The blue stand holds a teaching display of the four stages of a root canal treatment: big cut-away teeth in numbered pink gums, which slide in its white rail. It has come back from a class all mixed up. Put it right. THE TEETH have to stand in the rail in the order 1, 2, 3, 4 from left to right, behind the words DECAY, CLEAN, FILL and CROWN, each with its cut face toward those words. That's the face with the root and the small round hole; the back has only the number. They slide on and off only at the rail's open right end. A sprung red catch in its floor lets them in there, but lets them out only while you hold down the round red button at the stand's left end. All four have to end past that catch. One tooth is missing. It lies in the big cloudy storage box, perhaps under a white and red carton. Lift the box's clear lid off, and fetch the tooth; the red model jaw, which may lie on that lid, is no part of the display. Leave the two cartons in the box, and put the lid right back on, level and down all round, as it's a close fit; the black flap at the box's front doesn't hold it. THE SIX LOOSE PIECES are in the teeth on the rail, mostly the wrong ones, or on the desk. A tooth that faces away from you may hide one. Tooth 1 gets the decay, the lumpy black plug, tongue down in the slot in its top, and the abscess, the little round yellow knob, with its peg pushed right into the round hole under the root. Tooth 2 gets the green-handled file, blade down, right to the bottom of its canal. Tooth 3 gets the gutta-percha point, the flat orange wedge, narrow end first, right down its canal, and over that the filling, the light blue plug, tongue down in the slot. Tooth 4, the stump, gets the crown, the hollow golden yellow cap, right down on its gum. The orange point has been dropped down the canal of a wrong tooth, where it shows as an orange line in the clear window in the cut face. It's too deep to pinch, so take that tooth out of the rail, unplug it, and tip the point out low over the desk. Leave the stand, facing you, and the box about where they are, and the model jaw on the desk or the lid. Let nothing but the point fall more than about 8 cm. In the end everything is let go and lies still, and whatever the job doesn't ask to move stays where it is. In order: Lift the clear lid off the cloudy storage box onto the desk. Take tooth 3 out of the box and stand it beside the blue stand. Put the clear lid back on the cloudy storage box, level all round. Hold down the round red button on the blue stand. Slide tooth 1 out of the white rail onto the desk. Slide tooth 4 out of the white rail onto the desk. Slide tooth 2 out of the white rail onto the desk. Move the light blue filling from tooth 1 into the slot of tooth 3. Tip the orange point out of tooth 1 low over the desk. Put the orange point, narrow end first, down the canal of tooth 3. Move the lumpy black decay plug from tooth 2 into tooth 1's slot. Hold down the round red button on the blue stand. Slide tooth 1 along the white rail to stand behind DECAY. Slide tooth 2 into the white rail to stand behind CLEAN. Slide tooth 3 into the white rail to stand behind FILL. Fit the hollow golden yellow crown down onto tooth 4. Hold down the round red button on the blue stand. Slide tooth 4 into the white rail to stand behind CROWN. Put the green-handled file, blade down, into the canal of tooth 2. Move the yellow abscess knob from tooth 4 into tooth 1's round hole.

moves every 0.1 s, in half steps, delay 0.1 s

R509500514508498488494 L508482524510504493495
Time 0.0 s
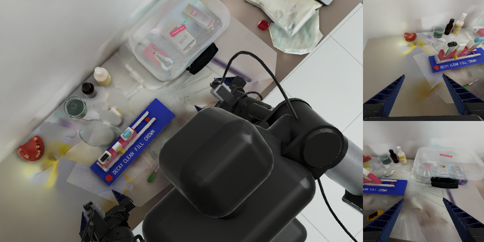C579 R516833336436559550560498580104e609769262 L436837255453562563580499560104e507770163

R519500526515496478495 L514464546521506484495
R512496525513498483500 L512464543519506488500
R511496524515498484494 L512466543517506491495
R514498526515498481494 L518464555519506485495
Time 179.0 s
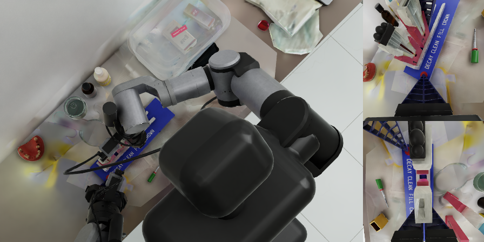C579 R455853302483597481425500567005e527775329 L441857274496574568591531471000e430763177

R491500492
R493500493
R491498492e492490506
R491500492e492488506
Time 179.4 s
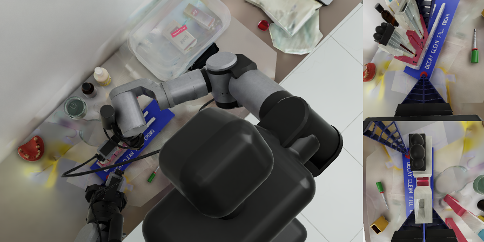C579 R454853301484597481426501567005e525775329 L441857274496574568591531471000e430763177

R493500499
R494498497
R496498496
R496498496
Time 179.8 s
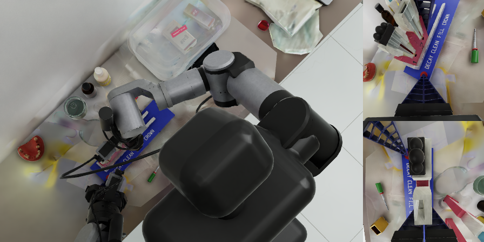C579 R454852301484597481425501567005e525772331 L441857274496574568591531471000e430763177

R496498496
R496498496
R496498496
R497498497
R497498497
R497498497
R497498497
R497498497
R497498497
R497498497
R509460511499498501500
R521422525500496503500
R512424525510482501507
R502446513517470499507
R492460509520466499510
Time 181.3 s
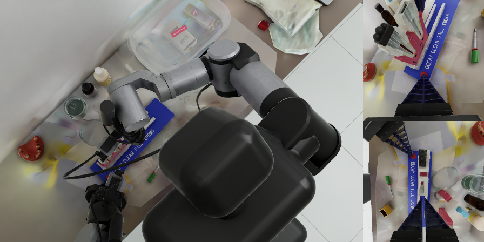C579 R455839303484597484418496557011e524768334 L441857274496574568591531471000e430763177

R492466514520468496507
R489472520520468496510
R487476526520468496507
R486484530521470495510
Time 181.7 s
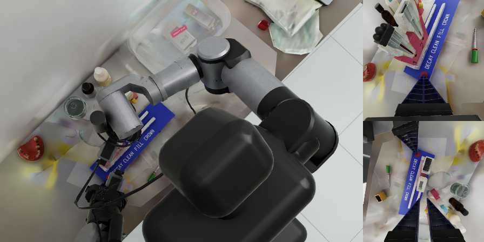C579 R451833306488599493406491534023e517762334 L441857274496574568591531471000e430763177

R483488530524470495507
R483492533524470495510e467456494
R483494536522472494507e469452496
R482496543525472493507
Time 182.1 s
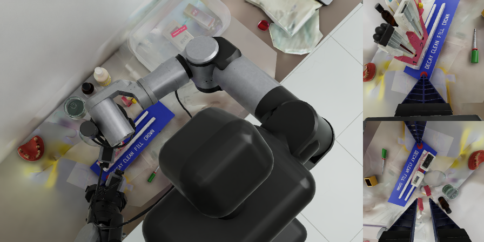C579 R447831311491599506401490510035e511755332 L441857274496574568591531471000e430763177

R484500535522474494500
R491500524514484497500
R494502524513486495500e486472495
R494502524515484495500e480466492
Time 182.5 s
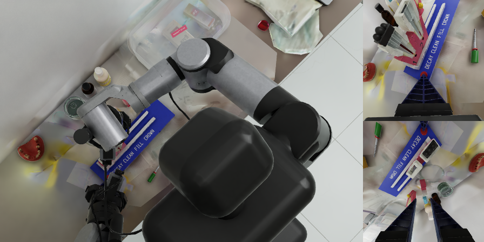C579 R444831314492599515400493494039e507750329 L441857274496574568591531471000e430763177

R492500526515486495500
R496502519510490495500
R498502517511492497500
R498502517513490495500e487476491
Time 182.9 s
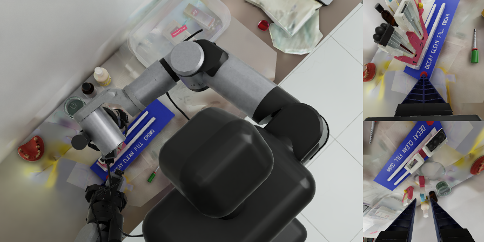C579 R442831317492597523401495484039e504746327 L441857274496574568591531471000e430763177

R498502517513488495500e485472489
R497500524514488497500
R501502517508492497500
R500500511504496498500
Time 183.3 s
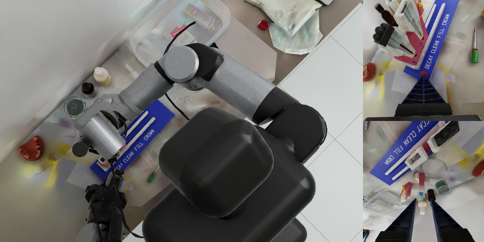C579 R441832318492596528403499476039e501743325 L441857274496574568591531471000e430763177

R500498511e493478496
R503498511e493478496
R502496515
R503500511
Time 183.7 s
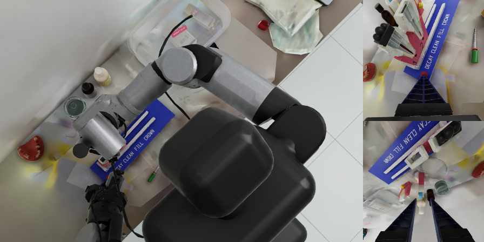C579 R441832319492595529403499475039e501741325 L441857274496574568591531471000e430763177

R503500508
R505500507
R505500507
R503502503
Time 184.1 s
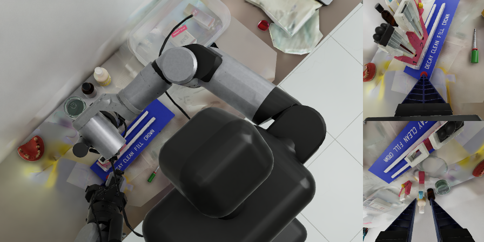C579 R441831320492595529403499475039e501741325 L441857274496574568591531471000e430763177

hold
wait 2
R500516506501502499500
R499528510
R500530511500502500500
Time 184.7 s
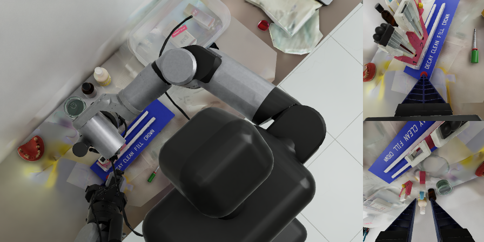C579 R441834321493595530403501476039e501742324 L441857274496574568591531471000e430763177

R499516507
R499514504e494494492
R497516503e493492490
R495512509
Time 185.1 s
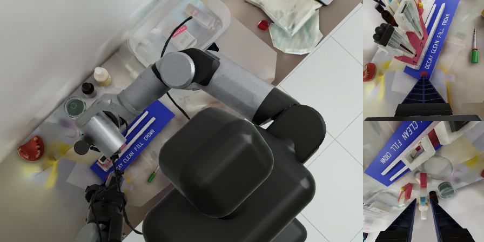C579 R442838322493595529403500477039e500743323 L441857274496574568591531471000e430763177

R495510506
R497510503
R499510504
R499506501
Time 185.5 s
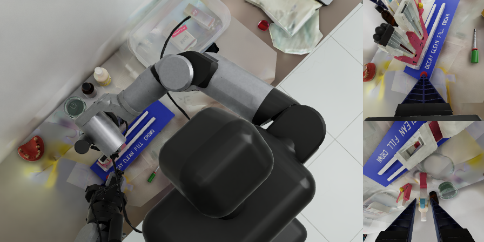C579 R441840323493595530403500477039e500743322 L441857274496574568591531471000e430763177

R499506501501500501491e494494492
R496510502501500501491e494496492
R494502503501500501464
R497500503500500500469
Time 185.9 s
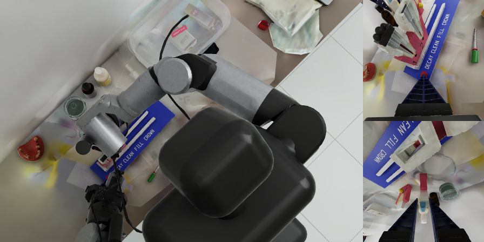C579 R441842323493595530403500477018e499743322 L441857274496574568591531471000e430763177

R499500501500500500483
R497498500500500500483
R497498500500500500483
hold
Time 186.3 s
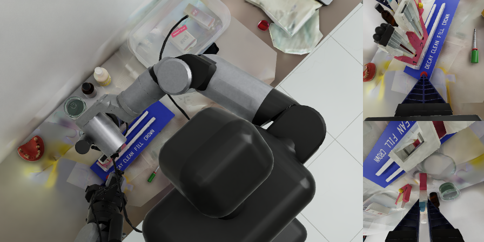C579 R441842323493595530403500477018e499743322 L441857274496574568591531471000e430763177

hold
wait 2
R500474500
R500450500
R507432504501516501490
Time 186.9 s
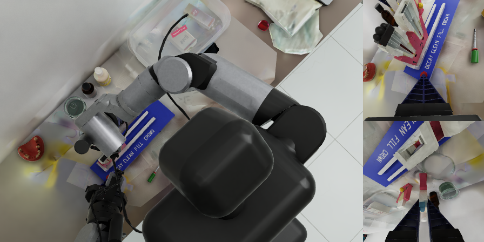C579 R441837323494595530403501477018e499740323 L441857274496574568591531471000e430763177

R519428504500530500490
R531430507499534501490
R541436511500536503490
R556452511500534500490
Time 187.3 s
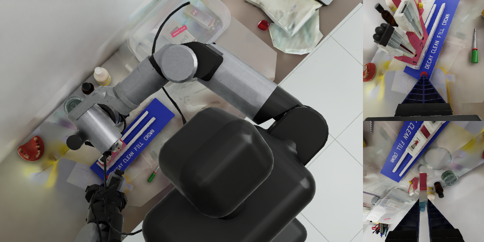C579 R448823325501595531400500503018e501732327 L441857274496574568591531471000e430763177

R560462509500532500490
R539478508501520499490
R541490508500520500490
R561496510500530500490
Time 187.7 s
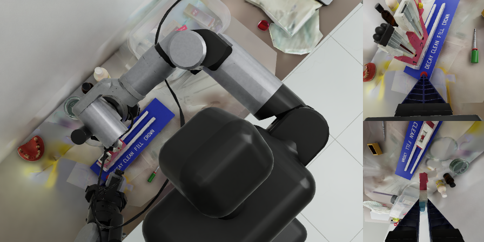C579 R458818326506595530403499522018e504728332 L441857274496574568591531471000e430763177

R550498511501522499490
R548512507499520499490
R561524510499530499490
R547520511500522497490
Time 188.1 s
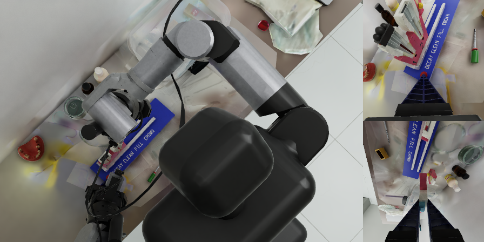C579 R469820328512595528409500542018e508729336 L441857274496574568591531471000e430763177

R536528506501518499490
R536536506500524500490
R538538506499522499490
R521520506500512500490
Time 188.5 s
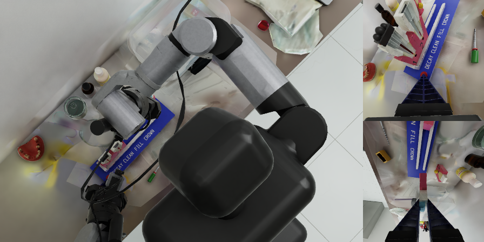C579 R476826329517595526416500555018e511732339 L441857274496574568591531471000e430763177

R513520504500510500490
R510524501500512500490
R511526502499512499490
R509520503500510500490
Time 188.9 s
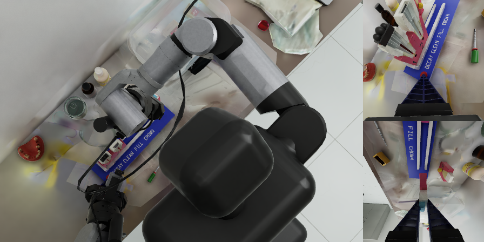C579 R478829330519595524420500560018e511734339 L441857274496574568591531471000e430763177

R509516503500508500490
R506514500500506500490
R506512500
R506512500500506500490
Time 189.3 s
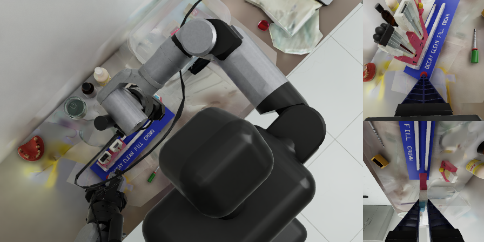C579 R479832330520595524423500564018e512736339 L441857274496574568591531471000e430763177

R506512500
R504510501499504499490
R504508501
R503506500
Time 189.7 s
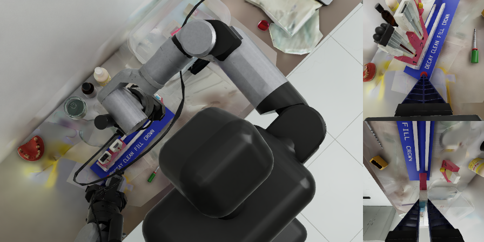C579 R479833330520595523425500566018e512737339 L441857274496574568591531471000e430763177

R503504500
R503504500
hold
hold
hold
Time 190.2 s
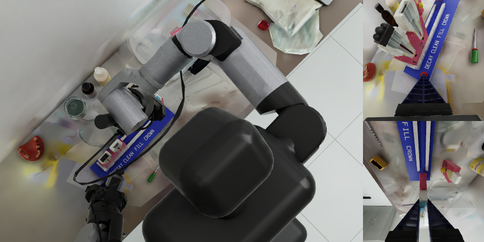C579 R480834330521595523425501566018e512738339 L441857274496574568591531471000e430763177

hold
R500512500
R500524497
R501520496
R501510499
R499502501501502501514
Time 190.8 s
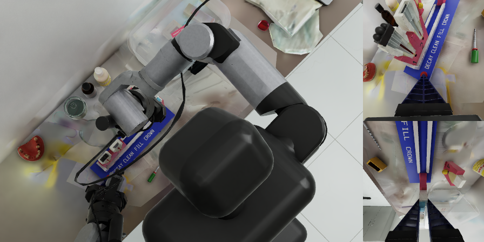C579 R480837330521595523425501566018e511740339 L441857274496574568591531471000e430763177

R500500500501502501513
R499500499500500500510
hold
hold
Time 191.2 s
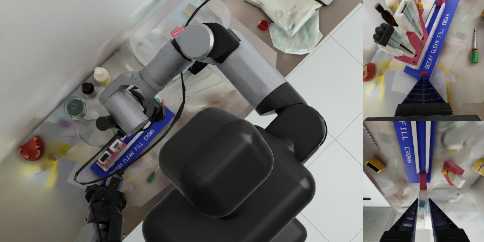C579 R480838330520595523426500567029e513740340 L441857274496574568591531471000e430763177

hold
R504516504489500509500
R509532508479500519500
R516538515475500521500
R514538508472500521500
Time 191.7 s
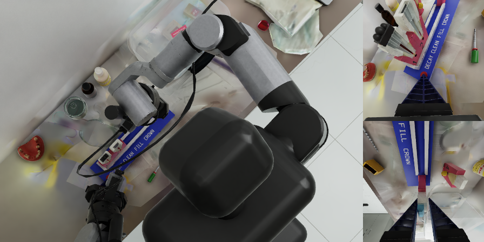C579 R481844332508599509425500566029e523741347 L441857274496574568591531471000e430763177

R515536511474500522500
R515536511474500522500
R515538511474502522500
R515538511474502522500
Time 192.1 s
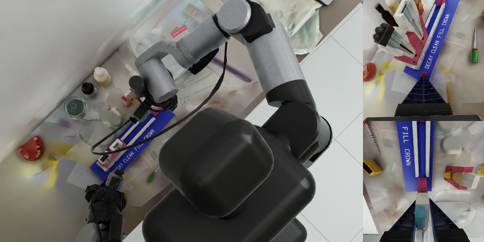C579 R482850334492599492425500566029e536743353 L441857274496574568591531471000e430763177

R510522507486502512478
R505506507497502503478e518514501
R497498500500500500489e506510500
hold
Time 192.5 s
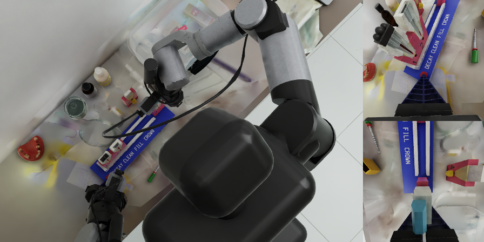C579 R484853335488598485425500566006e543746354 L441857274496574568591531471000e430763177

hold
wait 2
R490502490
R482502481499500501500
R476498475
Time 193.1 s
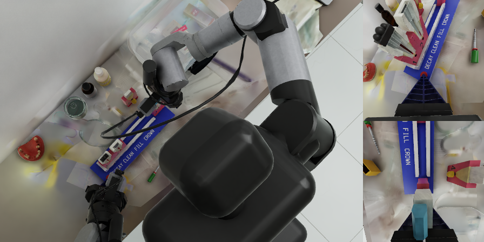C579 R482854332487598485426501567006e542748354 L441857274496574568591531471000e430763177

R475498477499500504500
R462498462
R454498449497500503500
R460496458
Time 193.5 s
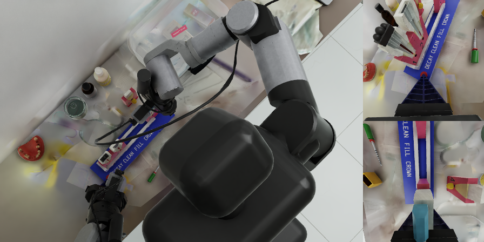C579 R475854324485598484426500567006e537749352 L441857274496574568591531471000e430763177

R463496466497500503500
R460498460
R460498460497500503500
R469498471e482518484
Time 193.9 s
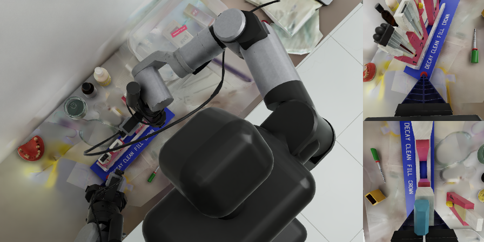C579 R467853316484597482425500567006e530752348 L441857274496574568591531471000e430763177

R475498480e487516488
R481500477499500501500
R485500484
R487498488
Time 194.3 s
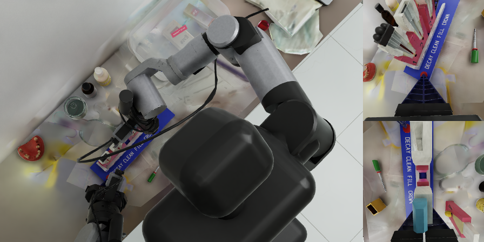C579 R464854312483597481425500567006e527754345 L441857274496574568591531471000e430763177

R488498489
R490498493499500501500
R491498495
R493498493
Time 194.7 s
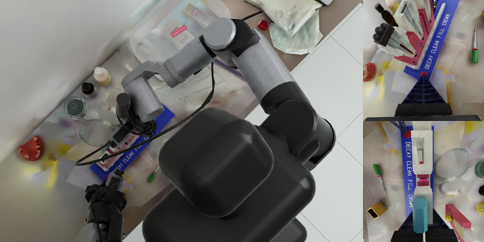C579 R462853311483597481425500567006e526755344 L441857274496574568591531471000e430763177

R493498490
R491498492
R493498496
R494496497
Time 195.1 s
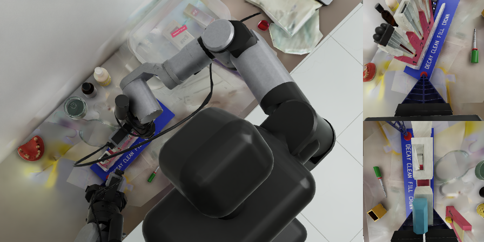C579 R462854310483597481426500567006e525755344 L441857274496574568591531471000e430763177

R496496496
R496496496
R494496497
R494496497
R496496496
R496496496
R496498496
R496498496
R497498497
R497498497
R496498496
R496498496
R497498497
R497498497
R512464508499502499500
R526430519
R537456510501516493509
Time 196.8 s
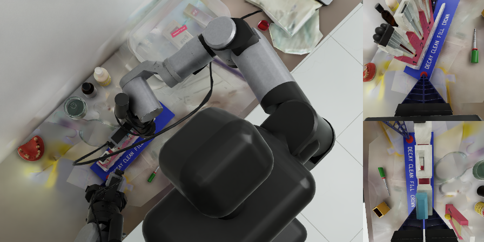C579 R463846311483596480426501567006e526753346 L441857274496574568591531471000e430763177

R549498488501528484509
R554514474499528483514
R554514477502530483510
R553514478502532483514
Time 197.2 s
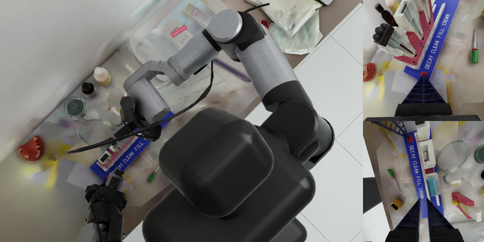C579 R472846307489598484444507582022e528751347 L441857274496574568591531471000e430763177

R550512478504532484510e508524494
R550510481505532486514e508526494
R546506477504532487510
R545504481505532488514
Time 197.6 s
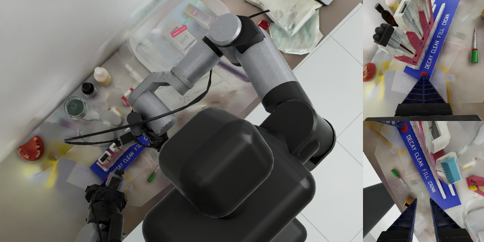C579 R481846301495599489470509595042e529755346 L441857274496574568591531471000e430763177

R545504484507532490510
R543504486507532490510
R541504486505530491506
R528504493505518494500
